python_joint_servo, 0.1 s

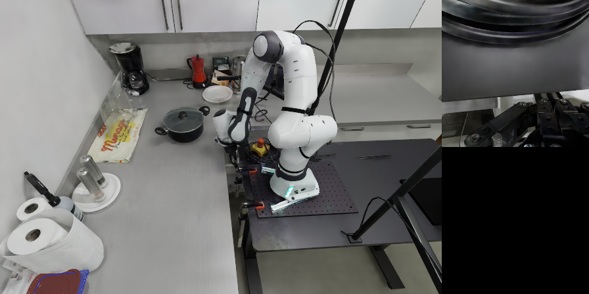R joints -83 34 26 -149 -46 152 -9, 202 -203 -11, -27 24 -93, 6 97 24, 0. Camera 347 608 983, -5 -70 -72, -100 7 0
arm.servo_j([-1.447, 0.592, 0.462, -2.600, -0.800, 2.656, -0.153])
arm.gripper.move(0.000)

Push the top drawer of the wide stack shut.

arm.servo_j([-1.431, 0.589, 0.448, -2.602, -0.813, 2.686, -0.122])
